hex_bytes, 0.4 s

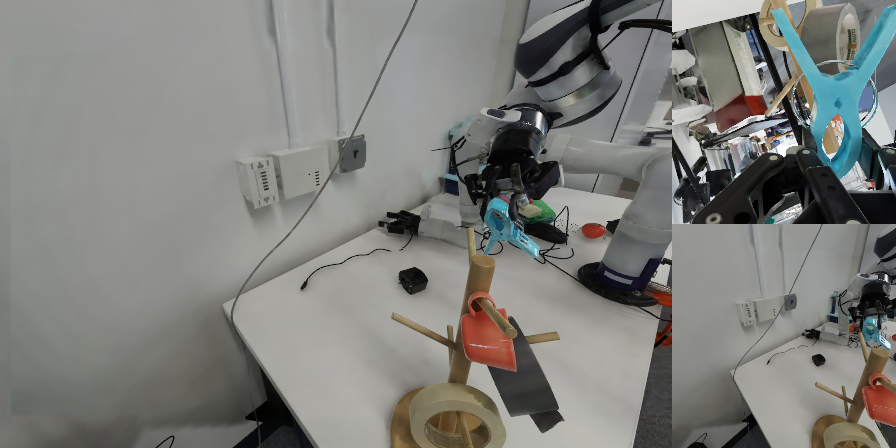R 239 189 383, -50 42 -76, 70 -32 -64, 34. Camera 517, -3 45 89, 100 6 0

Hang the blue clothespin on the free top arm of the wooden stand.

6CF7BF92B6857C05FCFF7
